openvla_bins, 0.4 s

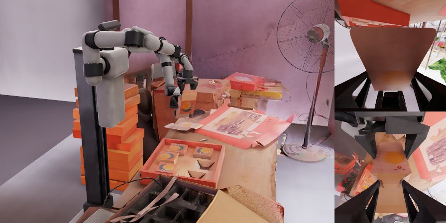R 106 -91 1910, -1 97 23, 95 -6 30, 48. L 96 -29 1958, 31 40 -86, 95 -7 31, 80. Camera 824, 0 -94 -34

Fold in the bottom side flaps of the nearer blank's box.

126 139 133 128 128 128 137 128 128 129 129 127 128 218
